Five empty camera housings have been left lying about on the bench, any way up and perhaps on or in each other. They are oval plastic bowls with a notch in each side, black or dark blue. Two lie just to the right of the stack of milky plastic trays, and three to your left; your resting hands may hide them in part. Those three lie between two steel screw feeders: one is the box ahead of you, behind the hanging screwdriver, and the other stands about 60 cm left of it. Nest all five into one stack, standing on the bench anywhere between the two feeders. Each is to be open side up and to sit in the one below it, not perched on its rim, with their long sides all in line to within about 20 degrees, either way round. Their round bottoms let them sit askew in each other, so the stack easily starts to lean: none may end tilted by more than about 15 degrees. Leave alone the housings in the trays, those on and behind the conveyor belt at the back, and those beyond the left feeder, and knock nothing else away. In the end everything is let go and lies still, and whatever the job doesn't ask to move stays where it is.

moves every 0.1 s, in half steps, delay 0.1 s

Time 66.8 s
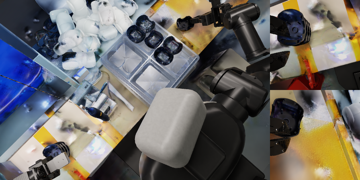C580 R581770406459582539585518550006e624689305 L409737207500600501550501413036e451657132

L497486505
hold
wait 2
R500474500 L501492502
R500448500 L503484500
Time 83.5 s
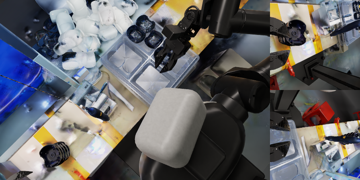C580 R524707309456574449441518578025e632652323 L396717200562569537550501414031e428647162

done
